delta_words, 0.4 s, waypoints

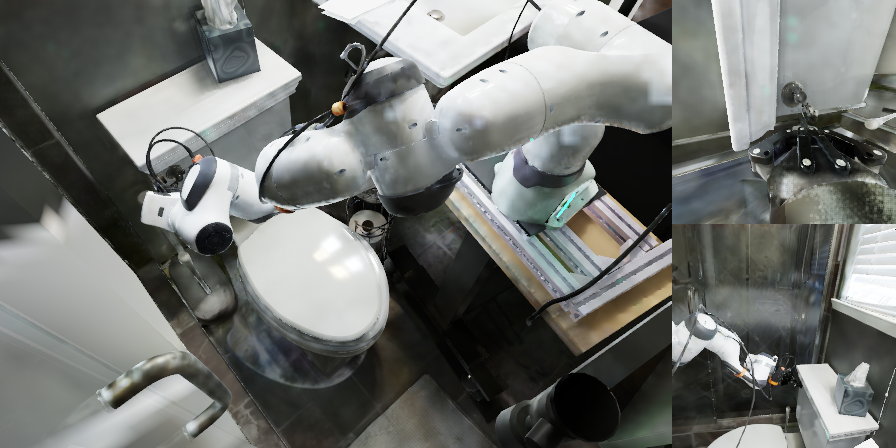R -417 842 620, -58 48 66, 36 88 -33, 0. Camera 1161, 0 85 53, 100 0 0

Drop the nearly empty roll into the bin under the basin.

R right 5 up 40 near 3 tipaway 0
